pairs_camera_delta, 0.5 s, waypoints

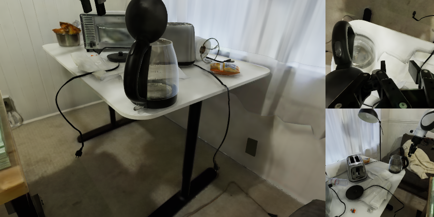R -165 -240 475, 4 73 68, -85 -34 41, 43. Camera 273, 3 -88 -47

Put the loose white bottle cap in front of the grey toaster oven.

position x=-86 y=-40 z=+163 rotation rx=-4.3 ry=+9.2 rz=+11.6 grip=+1
